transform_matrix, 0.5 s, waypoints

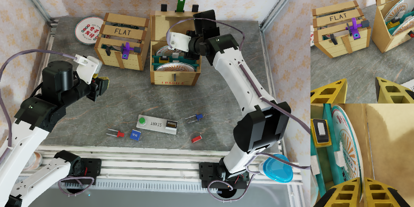R 468 -126 204, 55 30 -78, 84 -15 53, 4. L 300 178 249, 70 -36 -62, -45 -89 0, 37. Camera 10 -29 844, 32 2 -95, 3 -100 -1
right matrix: -0.043 0.836 0.547 0.468 0.944 -0.146 0.297 -0.126 0.328 0.529 -0.783 0.204; gripper: 0.004
left matrix: 0.550 -0.455 0.700 0.300 -0.281 -0.891 -0.358 0.178 0.786 0.000 -0.618 0.249; gripper: 0.037

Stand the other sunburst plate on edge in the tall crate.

right matrix: -0.025 0.850 0.526 0.470 0.943 -0.155 0.295 -0.126 0.333 0.504 -0.797 0.181; gripper: 0.000
left matrix: 0.550 -0.455 0.700 0.301 -0.281 -0.890 -0.358 0.178 0.787 0.000 -0.617 0.249; gripper: 0.036
